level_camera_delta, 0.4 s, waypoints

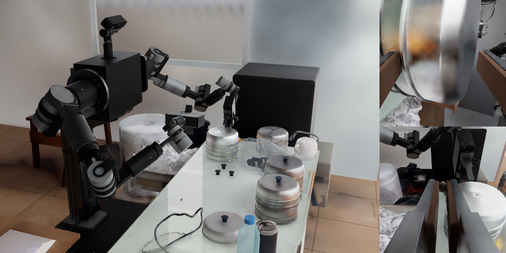R 21 603 1790, 33 17 93, 94 0 -34, 5. L 174 736 1992, -24 41 -88, -11 -91 -39, 56. Camera 852, 0 34 94, 100 0 0

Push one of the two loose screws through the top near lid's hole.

R500500500500500500497 L499501497500500500501
